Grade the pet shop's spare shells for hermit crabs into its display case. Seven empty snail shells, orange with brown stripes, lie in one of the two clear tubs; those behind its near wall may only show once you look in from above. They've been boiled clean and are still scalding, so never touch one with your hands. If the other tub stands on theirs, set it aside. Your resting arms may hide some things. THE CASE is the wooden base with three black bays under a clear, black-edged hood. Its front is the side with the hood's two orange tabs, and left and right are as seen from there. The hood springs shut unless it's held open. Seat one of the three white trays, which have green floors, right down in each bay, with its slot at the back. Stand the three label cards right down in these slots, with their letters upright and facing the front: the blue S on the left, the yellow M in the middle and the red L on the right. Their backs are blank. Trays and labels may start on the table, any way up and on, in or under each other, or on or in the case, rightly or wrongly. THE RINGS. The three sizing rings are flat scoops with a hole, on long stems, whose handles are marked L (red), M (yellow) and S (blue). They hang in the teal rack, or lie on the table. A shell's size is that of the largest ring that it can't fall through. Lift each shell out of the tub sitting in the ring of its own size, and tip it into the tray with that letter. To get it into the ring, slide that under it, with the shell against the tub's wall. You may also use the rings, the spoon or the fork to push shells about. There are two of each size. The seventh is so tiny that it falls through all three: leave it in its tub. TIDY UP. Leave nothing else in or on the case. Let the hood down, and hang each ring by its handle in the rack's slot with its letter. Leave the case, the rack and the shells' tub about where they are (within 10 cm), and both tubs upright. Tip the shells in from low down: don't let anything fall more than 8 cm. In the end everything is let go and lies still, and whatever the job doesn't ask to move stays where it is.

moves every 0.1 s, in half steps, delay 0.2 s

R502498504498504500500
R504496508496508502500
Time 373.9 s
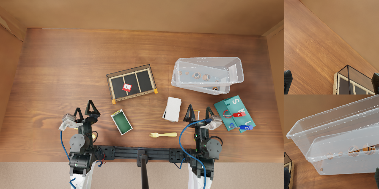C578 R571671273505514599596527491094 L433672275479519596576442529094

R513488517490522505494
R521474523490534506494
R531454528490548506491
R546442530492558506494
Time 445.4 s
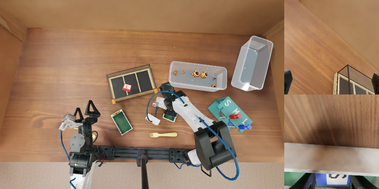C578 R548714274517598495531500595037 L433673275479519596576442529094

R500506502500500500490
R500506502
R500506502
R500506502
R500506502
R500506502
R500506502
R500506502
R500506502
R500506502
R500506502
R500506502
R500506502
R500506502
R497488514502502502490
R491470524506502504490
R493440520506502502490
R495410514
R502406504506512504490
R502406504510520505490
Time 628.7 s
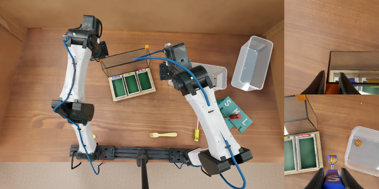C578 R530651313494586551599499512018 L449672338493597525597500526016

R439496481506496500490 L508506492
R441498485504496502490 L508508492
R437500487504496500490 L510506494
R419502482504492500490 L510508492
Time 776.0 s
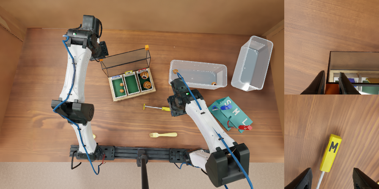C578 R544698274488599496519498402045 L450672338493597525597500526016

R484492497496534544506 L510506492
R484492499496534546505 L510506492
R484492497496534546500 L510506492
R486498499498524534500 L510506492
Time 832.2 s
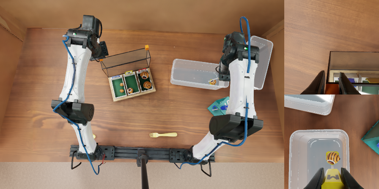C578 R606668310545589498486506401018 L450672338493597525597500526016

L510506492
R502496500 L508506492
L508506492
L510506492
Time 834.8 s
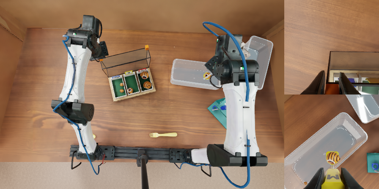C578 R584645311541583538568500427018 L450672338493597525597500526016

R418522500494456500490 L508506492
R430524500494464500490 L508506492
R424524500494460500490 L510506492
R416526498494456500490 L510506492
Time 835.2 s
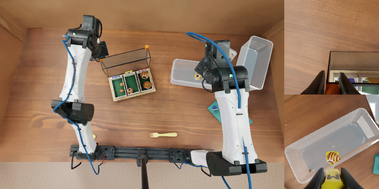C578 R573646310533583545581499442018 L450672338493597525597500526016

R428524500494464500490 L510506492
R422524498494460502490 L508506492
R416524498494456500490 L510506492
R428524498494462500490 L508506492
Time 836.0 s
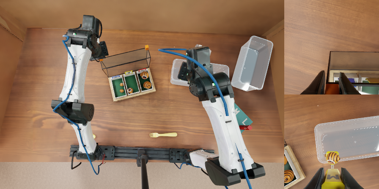C578 R553647310515583553597499475018 L450672338493597525597500526016

R414526492496454500490 L508506492
R424524494496462500490 L510506492
R419524490494458500490 L510506492
R414526492494456500490 L510506492
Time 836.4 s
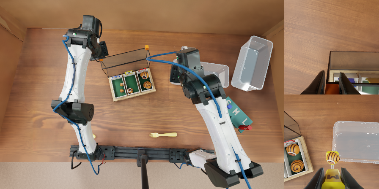C578 R542648310504583555600499495018 L450672338493597525597500526016

R424526496494462500490 L508506492
R418528496494458500490 L510506492
R408530499494454500490 L510506492
R420532500494462500490 L508506492
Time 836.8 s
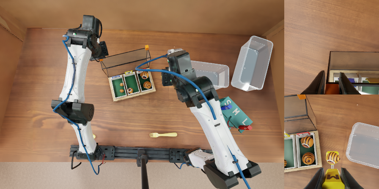C578 R532648308494583555599498513018 L450672338493597525597500526016

R412532502492458500490 L508506492
R404528503494454502490 L510506492
R416524504494460502490 L508506492
R408524501494456502490 L508506492
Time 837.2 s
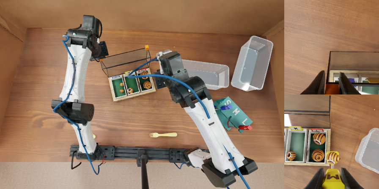C578 R521649307484584552594497533018 L450672338493597525597500526016

R402522501496452502490 L508506492
R416524498496460502490 L510506492
R412530496496458500490 L510506492
R404528499498454500490 L510506492
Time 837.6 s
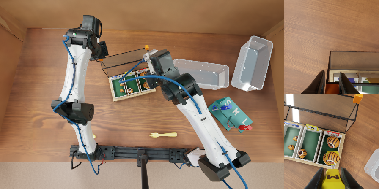C578 R511650307474584548586498551018 L450672338493597525597500526016

R398538503506450500490 L508506492
R402548503512450499490 L508506492
R422564502518456495490 L510506492
R440588495519460489490 L510506492
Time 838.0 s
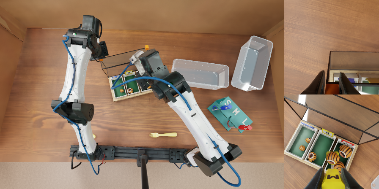C578 R501650308465581547576495565018 L450672338493597525597500526016

R457590484521460485490 L510506492
R471570475525462485490 L508506492
R480546467529462484490 L510506492
R486532465531462484490 L510506492
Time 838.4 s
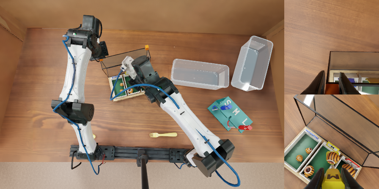C578 R492661310458575551562483576018 L450672338493597525597500526016

R492536462533462482490 L508506492
R494544464533462480490 L508506492
R494550460531464476490 L510506492
R494550460531464476490 L510506492
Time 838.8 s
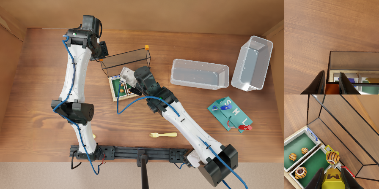C578 R491664307453567558548464580018 L450672338493597525597500526016

R492548458533464474490 L508506492
R494548456533466474490 L510506492
R494550454533466472490 L510506492
R494552456533468470490 L508506492
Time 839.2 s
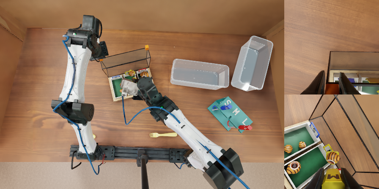C578 R491669302449560562530445578018 L450672338493597525597500526016

R496556456534470468490 L508506492
R496558456536472468490 L510506492
R498562456536476468490 L508506492
R500564458538478468490 L510506492
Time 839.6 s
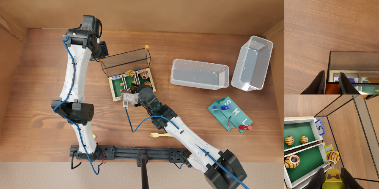C578 R491674297446553566512428568018 L450672338493597525597500526016

R500568460538482468490 L510506492
R502572460538486468490 L508506492
R502582462536490466490 L510506492
R506596464532492464490 L508506492
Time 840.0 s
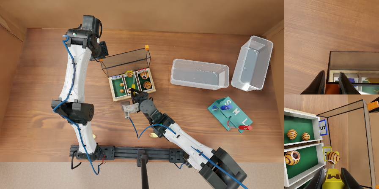C578 R490678292444539573498411545018 L450672338493597525597500526016

R508588470520496467490 L508506492
R511580475516496469490 L510506492
R507566478519496475490 L510506492
R507568478517496477490 L510506492
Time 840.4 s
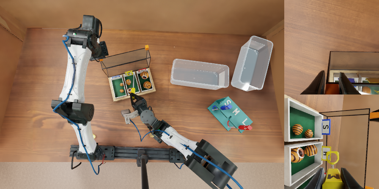C578 R490685289446531578487405528018 L450672338493597525597500526016

R507572476511496475490 L510506492
R507562478505496480490 L508506492
R505556480505496482490 L510506492
R503554478505496484490 L510506492
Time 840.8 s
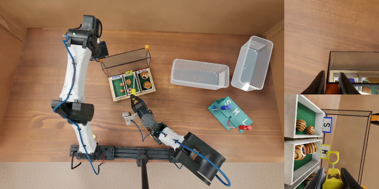C578 R490688288447525581482403518018 L450672338493597525597500526016

R505558476507496482490 L508506492
R505558476505496482490 L508506492
R507554480501496484490 L510506492
R505546480497496486490 L508506492
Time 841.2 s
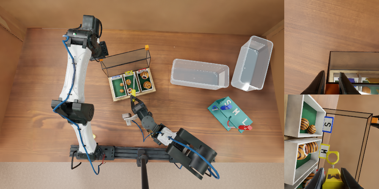C578 R490691288447520583479403510018 L450672338493597525597500526016

R503540482495496490490 L508506492
R503538482496496492490 L510506492
R503538482494496492490 L510506492
R503538482494496490490 L508506492
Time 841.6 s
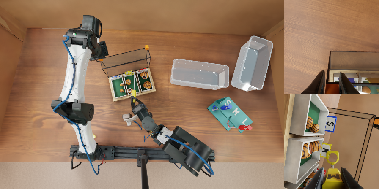C578 R490692287448520583476403509018 L450672338493597525597500526016

R501530484494498492490 L508506492
R499518490 L510506492
R502512494 L508506492
R504508498 L510506492
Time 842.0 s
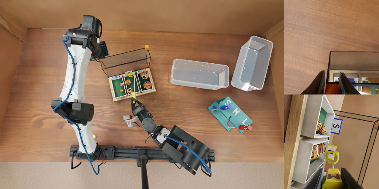C578 R490695286447523582474404510018 L450672338493597525597500526016

R502506500 L510506492
L508506492
L510506492
L510506492
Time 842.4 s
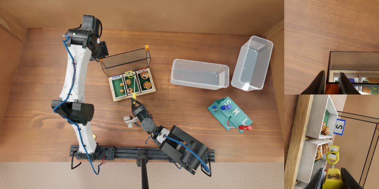C578 R491697285448525582472405511018 L450672338493597525597500526016

L510506492
R492478506500500508490 L508506492
R485458513501500512490 L510506492
R483426517495502520490 L510506492
R481388521492502532490 L508506492
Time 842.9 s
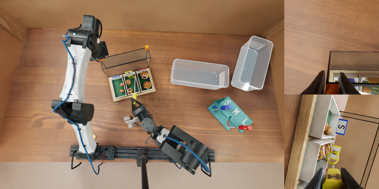C578 R491698285448527581471405513018 L450672338493597525597500526016

R483366523486506543490 L508506492
R487372521480508547490 L510506492
R491386522474510549490 L510506492
R491392522470512550490 L510506492
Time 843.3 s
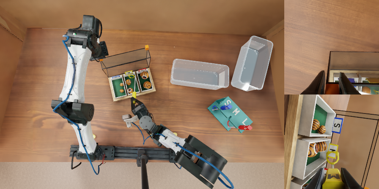C578 R491690285449533580476406523018 L450672338493597525597500526016

R493394524469514552490 L508506492
R497394524471516554490 L510506492
R509394518475520553490 L508506492
R520396509479524553490 L508506492
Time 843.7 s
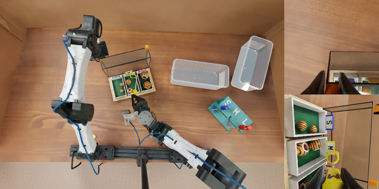C578 R492681287451541577492410543018 L450672338493597525597500526016

R538400496485532551490 L510506492
R553404487490538549490 L510506492
R540420494498530538490 L508506492
R550434489500532534490 L508506492
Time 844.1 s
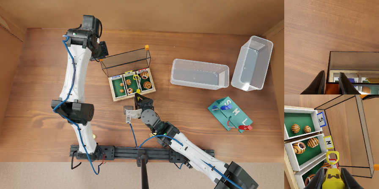C578 R497672286454543577514418555018 L450672338493597525597500526016

R561456477495534528490 L510506492
R557460475497530524490 L510506492
R563456475497534528490 L508506492
R571460472495538526490 L508506492
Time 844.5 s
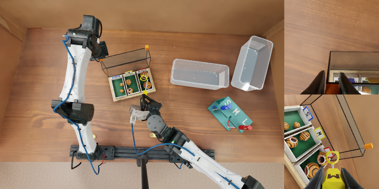C578 R505665283461540583534422553018 L450672338493597525597500526016

R563464477497534524490 L510506492
R565458477499538528490 L510506492
R573462472497540528490 L510506492
R561460479499536528490 L510506492
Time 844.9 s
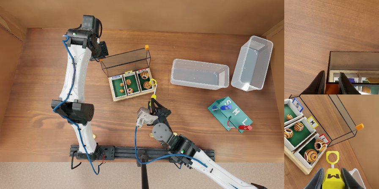C578 R516661277473541587549428549018 L450672338493597525597500526016

R563446481504538532490 L508506492
R569444474502540532490 L508506492
R557438479504536534490 L510506492
R557426481508538540490 L508506492
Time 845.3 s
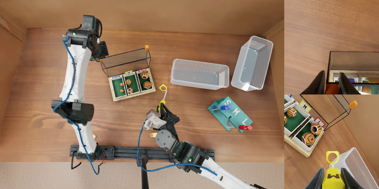C578 R527661271486546588559433544018 L450672338493597525597500526016

R565432477504542538490 L510506492
R557438481506536534490 L510506492
R557434481508540540490 L508506492
R567438475506542540490 L508506492
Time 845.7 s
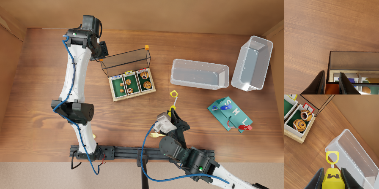C578 R535657266496547588570438536018 L450672338493597525597500526016

R555442479508538538490 L510506492
R559444481510542544490 L510506492
R569452478506546542490 L510506492
R551458487508536538490 L508506492
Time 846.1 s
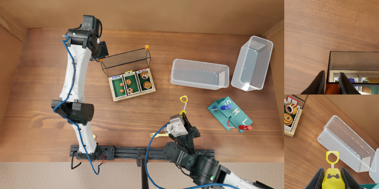C578 R545652261508549587580445524018 L450672338493597525597500526016

R550466493510538542490 L508506492
R564478491506542538490 L510506492
R580490490502548538490 L510506492
R578498490500548540490 L510506492
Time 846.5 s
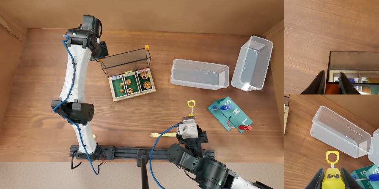C578 R554650258518552584589455509018 L450672338493597525597500526016

R574508490498546536490 L510506492
R568516491496542534490 L510506492
R566526491492538530490 L510506492
R566534489487532527490 L508506492
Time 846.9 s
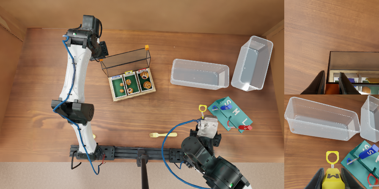C578 R570651257534557575594475476018 L450672338493597525597500526016

R558536491485526525490 L510506492
R552536491485522525490 L510506492
R548534496487520527490 L508506492
R548534500489520527490 L508506492
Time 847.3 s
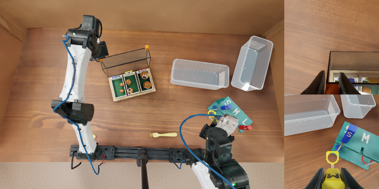C578 R583655255545565561587484453018 L450672338493597525597500526016

R550536503489520529490 L510506492
R550536505489522529490 L510506492
R552532507493524526490 L508506492
R551524509497522524490 L508506492
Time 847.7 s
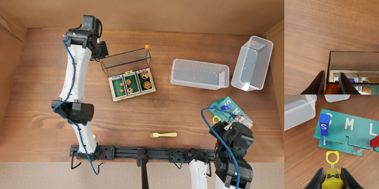C578 R595661252547575546576492435018 L450672338493597525597500526016

R536508508503516516490 L510506492
R531500516506508510490 L508506492
R531490524508504504490 L510506492
R531492524508502502490 L510506492
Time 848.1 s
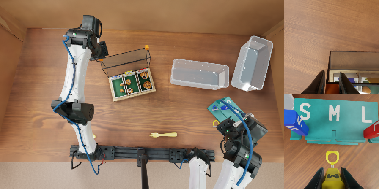C578 R602668252542585533566496425018 L450672338493597525597500526016

R527490523508502500490 L508506492
R521482519508500498490 L508506492
R517480517508498496490 L510506492
R519480519510498495490 L510506492
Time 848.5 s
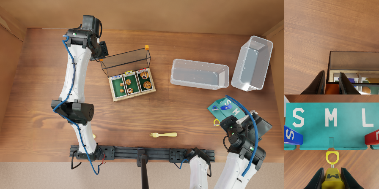C578 R606672254540587530563498422018 L450672338493597525597500526016

R521480521510498494490 L510506492
R521482519510498495490 L508506492
R519484519508496496490 L508506492
R517484515508496496490 L510506492
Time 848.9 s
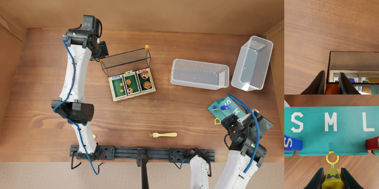C578 R608672256541586530562498422018 L450672338493597525597500526016

R511482513508496496490 L510506492
R508480510508496496490 L508506492
R508480510508496496490 L508506492
R508480510508498496490 L510506492
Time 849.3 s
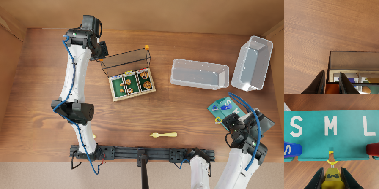C578 R610673256540586530562498422018 L450672338493597525597500526016

R508480510508498496490 L510506492
R504482508506498498490 L510506492
R504482506506498498490 L508506492
R504486506 L510506492
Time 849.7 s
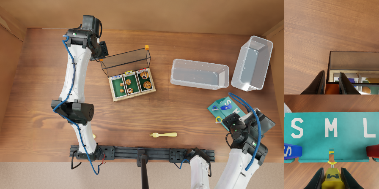C578 R610672257541586532563499422018 L450672338493597525597500526016

R502492504 L510506492
R500494502 L510506492
R500496500 L508506492
L510506492
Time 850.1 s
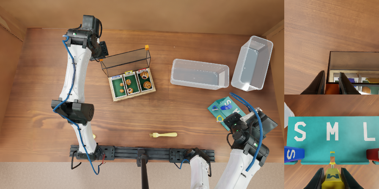C578 R611671258541585534564500423018 L450672338493597525597500526016

L510506492
L508506492
L508506492
R506490506502500498490 L510506492
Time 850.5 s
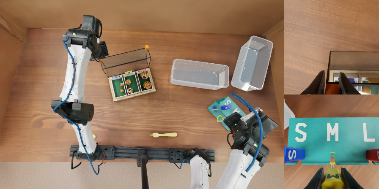C578 R611670258541585534564500423018 L450672338493597525597500526016

R511482511504500496490 L510506492
R517486517 L510506492
R521500517 L510506492
R523512519 L508506492
R525512521 L508506492
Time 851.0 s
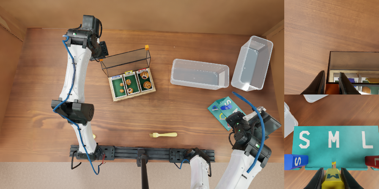C578 R613668260543582536564500423018 L450672338493597525597500526016

R517518513 L510506492
R508524506494498504490 L510506492
R502528500494498504490 L508506492
R500534498492500506490 L508506492
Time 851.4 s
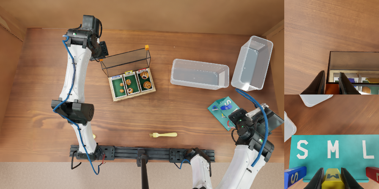C578 R616668262544582536563500423018 L450672338493597525597500526016

R500534498494500504490 L508506492
R500540498494500504490 L510506492
R498544496494500504490 L510506492
R498540494494500504490 L508506492
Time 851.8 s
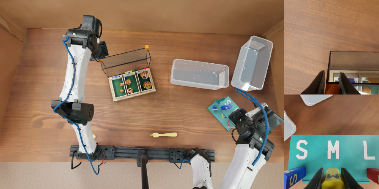C578 R616669263543583536564500423018 L450672338493597525597500526016

R498534494494500504490 L510506492
R498528496494500504490 L508506492
R498528496494502504490 L508506492
R498528496494502504490 L510506492
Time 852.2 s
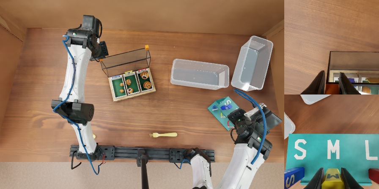C578 R616671263543583536564500423018 L450672338493597525597500526016

R498524496494500504490 L510506492
R498516496 L508506492
R498510496 L508506492
R498506494 L510506492
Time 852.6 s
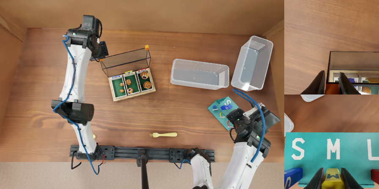C578 R616674263542584535564500423018 L450672338493597525597500526016

R498504496 L510506492
R498502496 L508506492
R498502496 L508506492
R500502496 L510506492
L510506492
L510506492
L508506492
L508506492
L510506492
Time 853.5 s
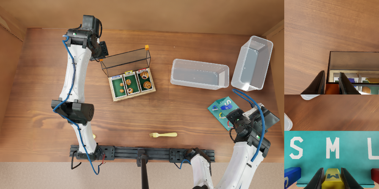C578 R616674262541584534564500423018 L450672338493597525597500526016

L510506492
R498500500500500500530 L510506492
R498500500500500500530 L508506492
R500500500500500500519 L508506492
L510506492
